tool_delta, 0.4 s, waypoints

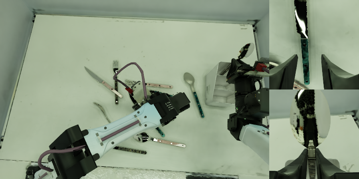R 368 575 275, 13 1 99, 99 1 -13, 12. L 60 703 97, -19 94 27, 78 -2 63, 37. Camera 749, -1 96 28, 100 1 0

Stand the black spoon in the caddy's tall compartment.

R473497492501499500488 L492491522504501500499
